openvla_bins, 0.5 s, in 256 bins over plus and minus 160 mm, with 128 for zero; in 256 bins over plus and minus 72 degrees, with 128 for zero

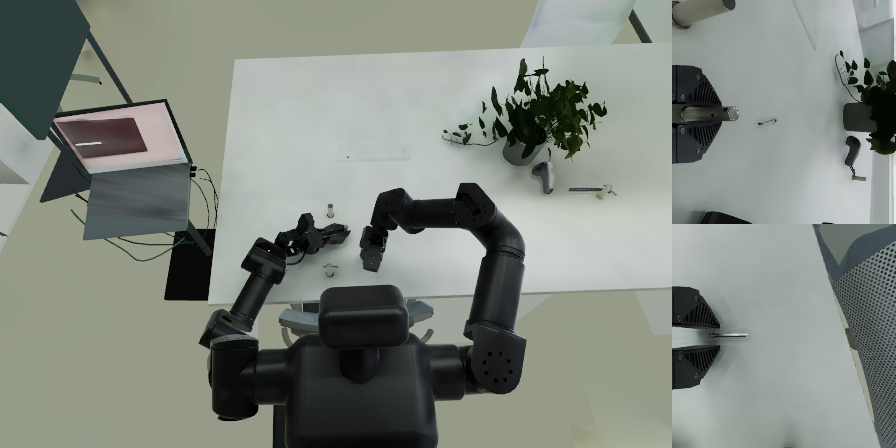R 118 119 1374, 0 49 87, -97 -22 13, 17. L 31 27 1412, 80 -18 57, 48 76 -44, 13. Camera 1266, -1 -50 -87

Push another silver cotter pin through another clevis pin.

127 127 128 127 128 128 0 128 128 128 128 128 128 0
